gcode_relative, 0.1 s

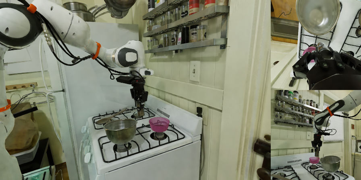R 584 149 207, 2 0 -100, -17 99 -1, 44. Camera 273 -532 468, 38 90 -22, 91 -40 -6

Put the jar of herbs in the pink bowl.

G91 G1 X11.8 Y-7.7 Z-2.6 A0.1 B0.1 C0.5 S3.4
